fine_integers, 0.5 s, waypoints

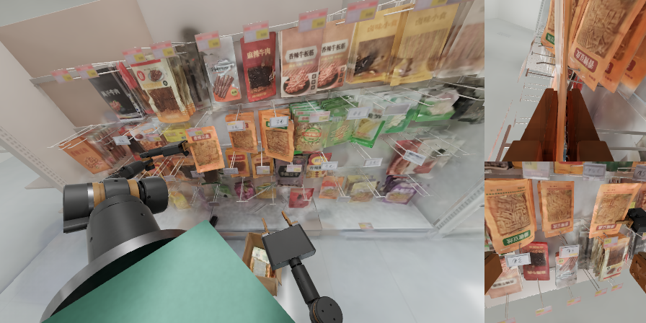R 378 271 799, 45 89 5, -89 45 -1, 72. L 384 816 918, 81 -59 3, 57 75 -34, 3. Base. Head 49 43. Camera 126 40 1356, 45 64 -62, 73 -66 -16
37780,27083,79949,-8353,13504,8668,7178,38381,81620,91812,2246,15727,-7765,345,0,0,0,8502,7512

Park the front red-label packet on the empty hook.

37792,27069,79947,-8361,13507,8680,7177,44870,87049,90796,2677,14571,-3009,89,-1,-1,-6,8494,7517
